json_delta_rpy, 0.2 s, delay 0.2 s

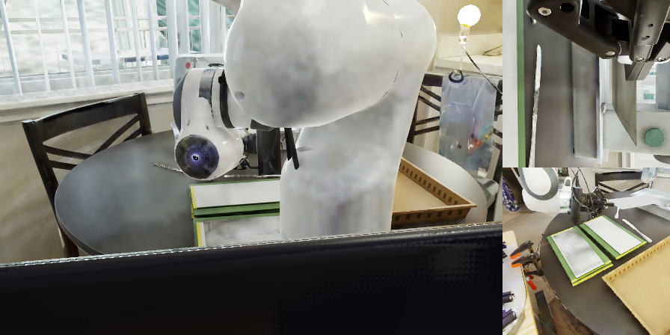R 574 7 146, 92 -35 -19, 20 1 98, 1. Camera -407 143 433, 93 -14 -34, -15 -99 0

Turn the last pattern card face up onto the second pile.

{"arm": {"position": {"x": 0.8, "y": 18.8, "z": 17.3}, "rotation": {"roll": 1.2, "pitch": -0.4, "yaw": -7.8}, "grip": 0.00}}
